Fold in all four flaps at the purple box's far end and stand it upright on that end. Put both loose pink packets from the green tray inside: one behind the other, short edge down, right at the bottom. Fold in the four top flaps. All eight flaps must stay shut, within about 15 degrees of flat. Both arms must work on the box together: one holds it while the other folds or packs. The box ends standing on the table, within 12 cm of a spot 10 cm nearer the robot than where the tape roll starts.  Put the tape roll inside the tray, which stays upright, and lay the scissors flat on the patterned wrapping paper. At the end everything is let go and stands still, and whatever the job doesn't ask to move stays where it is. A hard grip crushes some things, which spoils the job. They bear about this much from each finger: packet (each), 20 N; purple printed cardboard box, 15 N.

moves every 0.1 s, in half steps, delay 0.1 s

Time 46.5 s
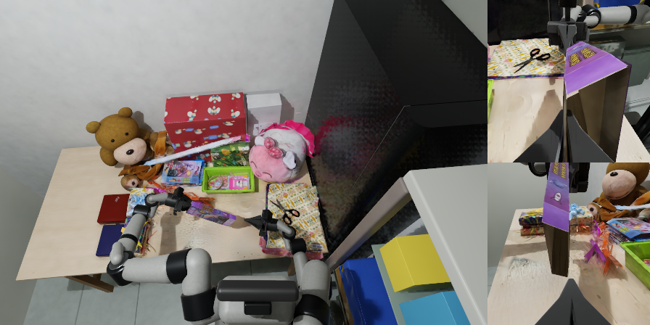C557 R493792362402501520520499598000e556786262 L446777370595526482482500402002e401727298

R495506493
R494500496
R497498497
R497498497
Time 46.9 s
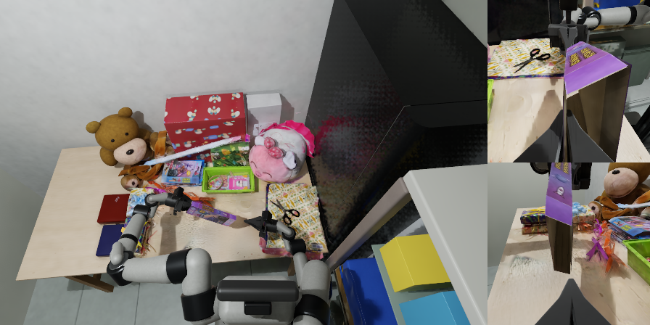C557 R493793361402501519519500598000e557786262 L446777370595526482482500402002e401727298

R495498498
R495498498
R499500498
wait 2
R495468498
R491436493
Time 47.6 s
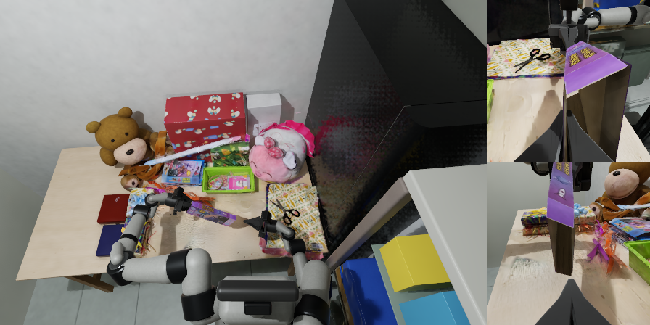C557 R492793361402500519519500598000e557786261 L446777370595526482482500402002e401727298

R485414489
R485420489
R469448497
R451468506
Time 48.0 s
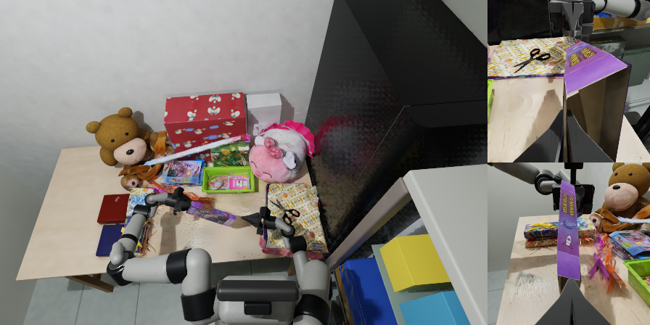C557 R490779359402500519519499598000e558786261 L446777370595526482482500402002e401727298

R455512510
R466540513e496500517
R472546510e499500513
R472532504
